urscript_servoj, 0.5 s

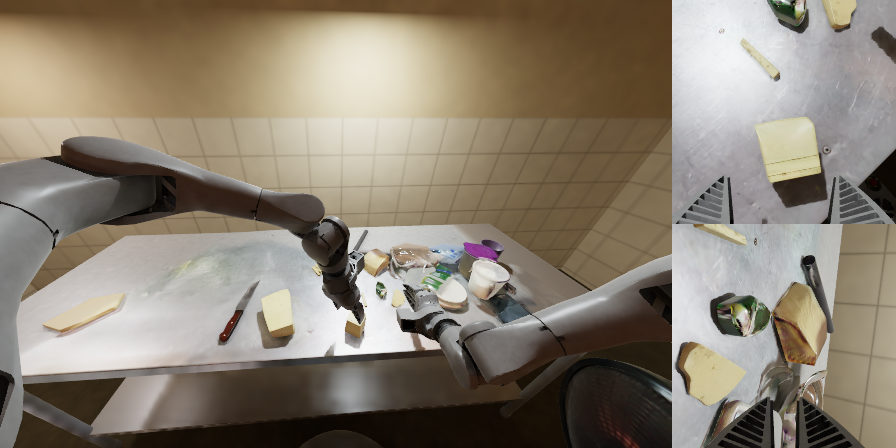R joints 31 -65 -140 -137 31 -63 -61, 534 -252 97, 92 1 -40, 40 10 91, 17. L joints -50 30 115 -113 -143 35 48, 434 -32 110, 17 -19 -97, -64 -77 3, 74. Base. Camera 47 24 658, 86 -3 -50, -3 -100 0
servoj([0.5367, -1.1359, -2.4470, -2.3902, 0.5407, -1.0922, -1.0570]) # right
rq_move(219) # right
servoj([-0.8776, 0.5176, 2.0021, -1.9736, -2.4952, 0.6172, 0.8312]) # left
rq_move(97) # left
set_base([0.000, 0.000, 0.0000])

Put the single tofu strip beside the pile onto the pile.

servoj([0.5948, -1.3445, -2.4438, -2.2948, 0.4023, -0.8980, -0.7420]) # right
rq_move(218) # right
servoj([-0.9332, 0.4482, 2.0735, -2.0300, -2.5180, 0.4380, 0.8570]) # left
rq_move(96) # left
set_base([0.000, 0.000, -0.0021])
